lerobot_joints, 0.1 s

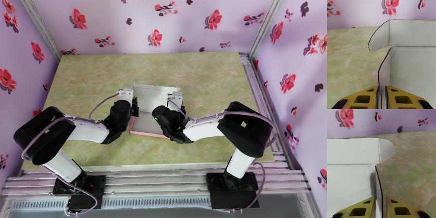R joints 56 95 39 22 62 31, 326 -92 129, 95 -16 -27, -17 -99 1, 8. L joints -42 91 28 44 -31 -9, 356 106 126, 95 -15 -28, -16 -99 -1, 7. Camera -181 -34 848, 54 0 -84, -2 -100 -1
{"right_j1.pos": 55.6, "right_j2.pos": 95.2, "right_j3.pos": 39.1, "right_j4.pos": 22.2, "right_j5.pos": 61.7, "right_j6.pos": 30.7, "right_grip.pos": 9, "left_j1.pos": -41.9, "left_j2.pos": 91.1, "left_j3.pos": 28.4, "left_j4.pos": 44.2, "left_j5.pos": -31.4, "left_j6.pos": -9.4, "left_grip.pos": 8}

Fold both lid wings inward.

{"right_j1.pos": 55.4, "right_j2.pos": 97.9, "right_j3.pos": 41.8, "right_j4.pos": 21.3, "right_j5.pos": 62.9, "right_j6.pos": 31.3, "right_grip.pos": 1, "left_j1.pos": -41.8, "left_j2.pos": 93.4, "left_j3.pos": 31.2, "left_j4.pos": 44.0, "left_j5.pos": -31.2, "left_j6.pos": -9.4, "left_grip.pos": 0}
